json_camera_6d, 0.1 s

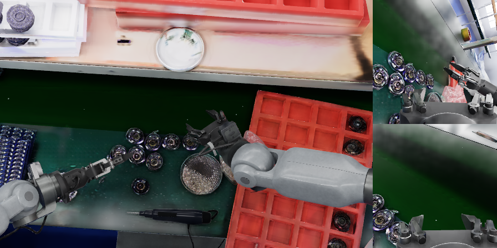R 31 -15 1304, -41 -35 85, 81 -56 16, 69. L -160 87 1208, 80 -35 49, 45 -21 -87, 71. Camera 1324, 0 -28 -96
{"right": {"position": [0.031, -0.015, 1.304], "rotation": [-0.417, -0.752, -0.510, 0.813, -0.560, 0.160], "gripper": 0.069}, "left": {"position": [-0.160, 0.087, 1.208], "rotation": [-0.409, -0.913, 0.016, 0.445, -0.215, -0.869], "gripper": 0.071}}

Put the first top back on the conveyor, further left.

{"right": {"position": [0.091, -0.050, 1.315], "rotation": [-0.300, -0.806, -0.509, 0.906, -0.409, 0.113], "gripper": 0.070}, "left": {"position": [-0.154, 0.113, 1.215], "rotation": [-0.259, -0.957, -0.134, 0.640, -0.066, -0.765], "gripper": 0.071}}
